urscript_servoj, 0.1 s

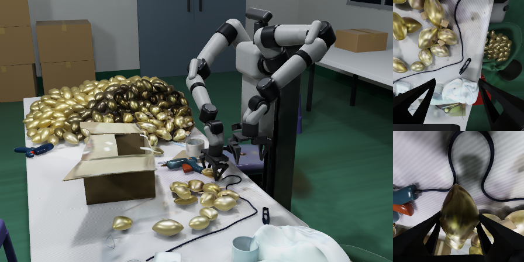R joints -53 -22 -92 -62 -41 -17 -74, 293 234 45, 9 -9 -99, -24 96 -11, 64. L joints -62 108 -77 -113 -4 -5 -56, 247 458 195, 0 2 -100, -100 -1 0, 89. Camera 910 1764 828, -32 -88 -34, -94 34 0
servoj([-0.9306, -0.3879, -1.6030, -1.0892, -0.7227, -0.2963, -1.2863]) # right
rq_move(73) # right
servoj([-1.0784, 1.8899, -1.3480, -1.9728, -0.0733, -0.0856, -0.9839]) # left
rq_move(3) # left

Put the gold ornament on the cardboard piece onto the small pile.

servoj([-0.8987, -0.4089, -1.6147, -1.0486, -0.7455, -0.3099, -1.2651]) # right
rq_move(91) # right
